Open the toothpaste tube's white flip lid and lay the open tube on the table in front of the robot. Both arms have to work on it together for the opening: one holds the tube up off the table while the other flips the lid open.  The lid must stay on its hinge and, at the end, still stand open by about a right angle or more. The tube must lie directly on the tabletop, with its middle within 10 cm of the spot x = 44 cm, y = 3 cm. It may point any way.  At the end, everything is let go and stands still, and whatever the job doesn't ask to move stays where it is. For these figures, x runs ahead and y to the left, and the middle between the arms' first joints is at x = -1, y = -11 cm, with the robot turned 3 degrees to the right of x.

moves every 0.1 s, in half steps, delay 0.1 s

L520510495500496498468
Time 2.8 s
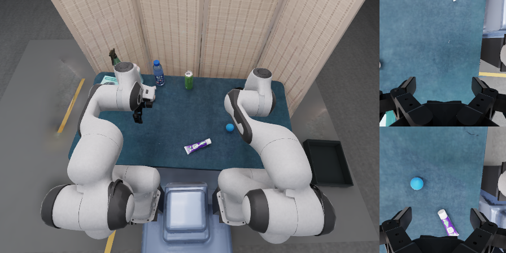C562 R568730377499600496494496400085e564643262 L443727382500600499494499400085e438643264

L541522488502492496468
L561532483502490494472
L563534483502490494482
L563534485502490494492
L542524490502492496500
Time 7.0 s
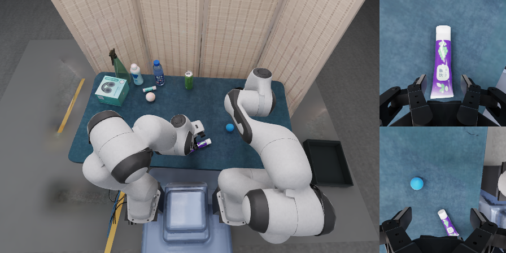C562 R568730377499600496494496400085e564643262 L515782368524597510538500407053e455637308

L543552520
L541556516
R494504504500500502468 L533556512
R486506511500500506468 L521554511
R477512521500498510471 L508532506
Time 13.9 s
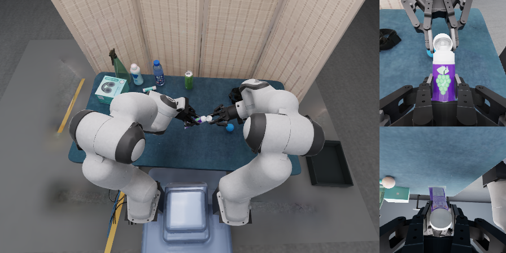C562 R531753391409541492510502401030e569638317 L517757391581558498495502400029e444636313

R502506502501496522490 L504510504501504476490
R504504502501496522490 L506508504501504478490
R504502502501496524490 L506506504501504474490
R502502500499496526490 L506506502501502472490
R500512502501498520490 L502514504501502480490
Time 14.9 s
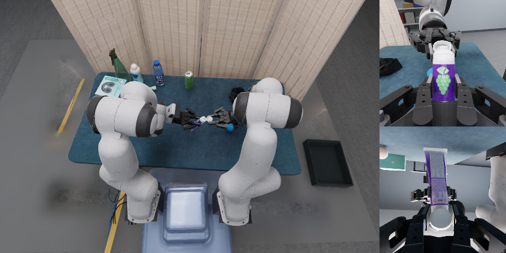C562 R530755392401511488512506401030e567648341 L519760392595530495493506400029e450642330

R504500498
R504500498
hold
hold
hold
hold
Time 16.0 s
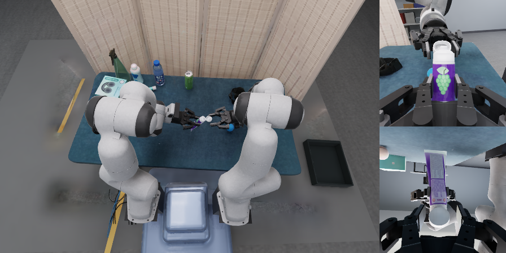C562 R532755391401511488513506401053e568648341 L518760392595530494493505400029e449641330

R536494506
R550490508 L484506509500498508490
R546490506 L469512514501498516490
R532490504 L447514519499498524490
R528490505 L437516521497496526490
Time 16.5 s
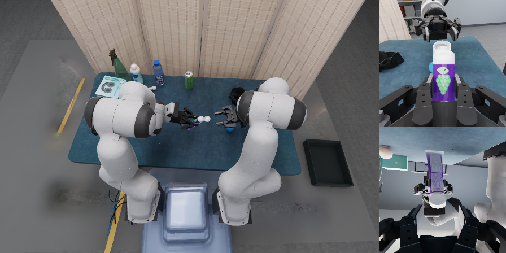C562 R542753393401511489512506401052e570649341 L513762394592539496493505400029e448641329

R522492503 L449516516499496522490
R520492503 L451516516499498522490
R520492503 L445520517497498526490
R518492505 L449516518499498522490
R518492503 L449512518499498520490
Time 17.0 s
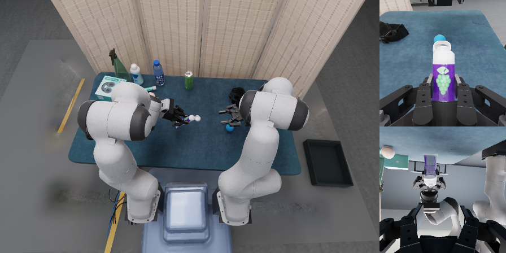C562 R548750394401511489512506401052e572649342 L498767399582558498496503400029e445639325

R516494501 L443522519497496526490
R514494501 L449516520497496524490
R516492503 L451514518499498522490
R514492503 L445522519499498526490
R510494504 L449522518499496522490
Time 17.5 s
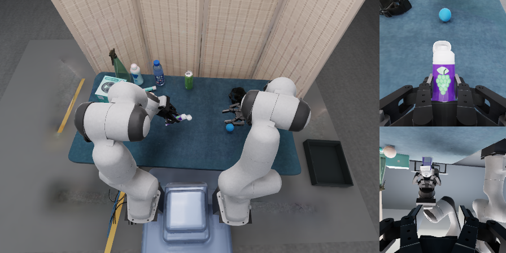C562 R552749394401511488512506401052e574649342 L484772404566575500499502400029e445639325

R510494502 L457530516497498522490
R510496502 L455546516497498526490
R510496504 L463542516497498524490
R508494504 L477544511499496520490
R506494502 L480552509499496524490
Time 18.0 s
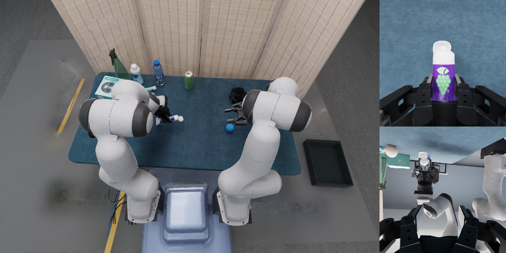C562 R555748394401511488512506401052e574649342 L474781408551586501501500400029e447641330

R506496502 L486558505499498522490
R506496502 L496552504499498516490
L498532506500498508490
L498526502
L502514502
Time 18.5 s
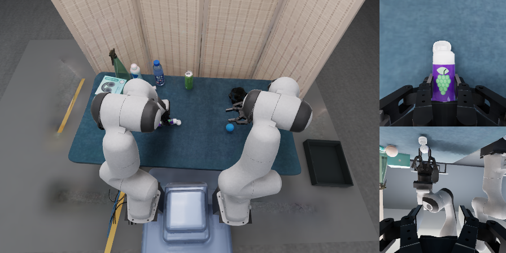C562 R556747395401511488512506401052e575649342 L472792408540592501503500400029e452644336

L500510502
L500504502500500500524
L500504502500500500524
L500504502500500500524
L500504502500500500515
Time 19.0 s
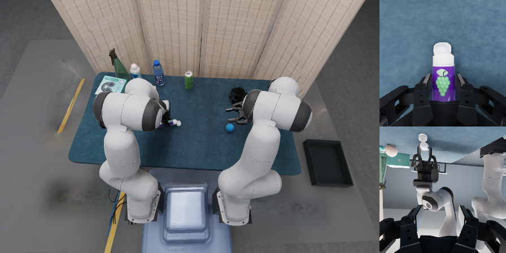C562 R556747395401511488512505401052e575649342 L472793408540592501503500400047e452645336

L490484500500500500506
L482464501
L472440499
L470432493
L472436493
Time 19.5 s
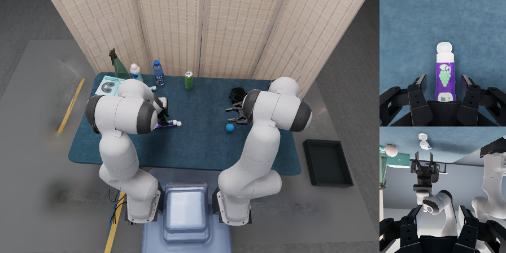C562 R556747395401511488512505401052e575649342 L468783409540592502503500400053e447641330

L474440493
L478448495
L480458495
L484466497
L488474497
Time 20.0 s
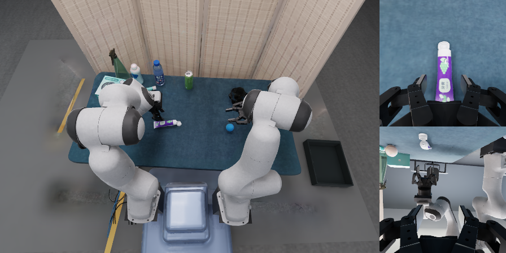C562 R556747395401511488512505401052e575649342 L462770409540592501503500400053e440637319

L490478496
L492484496
L492486496
L492488498
L492486498
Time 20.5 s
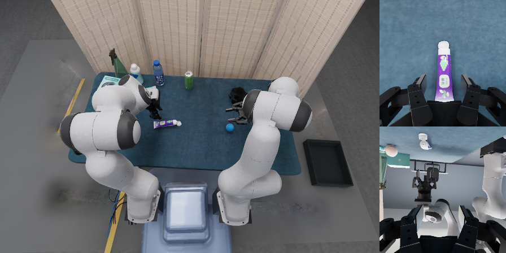C562 R556747395401511488512505401052e575649342 L460766408540592501503500400053e438636315

L494486498
L496488498
L496494498
L498500498
L498500498
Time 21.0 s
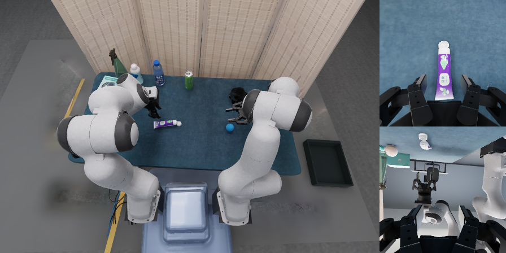C562 R556747395401511488512505401052e575649342 L459763408540592501503500400053e437636313

hold
hold
hold
hold
hold
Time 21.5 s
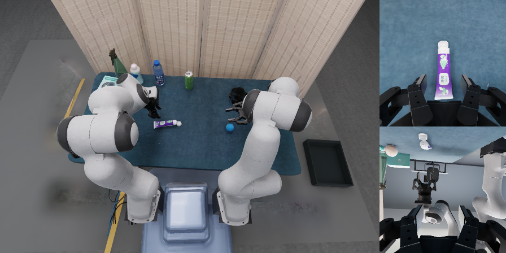C562 R556747395401511488512505401052e575649342 L459764408540592501503500400053e437636313

hold
hold
hold
hold
hold
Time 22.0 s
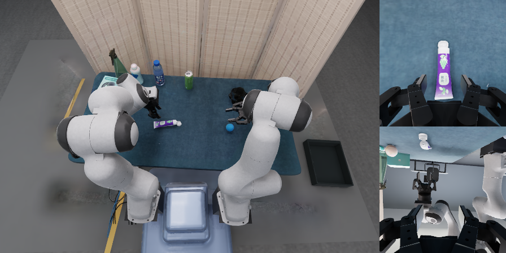C562 R556747395401511488512505401052e575649342 L459763408540592501503500400053e437636313

hold
hold
hold
hold
hold
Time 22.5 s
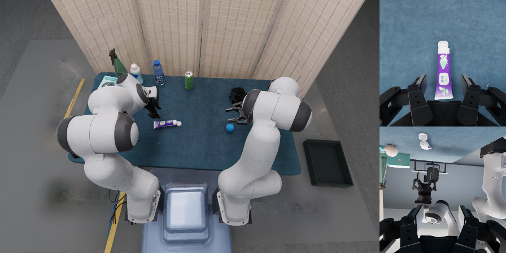C562 R556747395401511488512505401052e575649342 L459763408540592501503500400053e437636313

done
